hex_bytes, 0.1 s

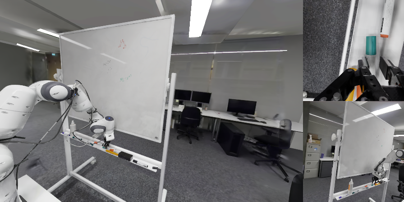R -386 646 845, -17 96 24, 18 -21 96, 27. Camera 669, 1 19 98, 100 -8 0

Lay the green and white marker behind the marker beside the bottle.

7F88028217F98057FFAF1
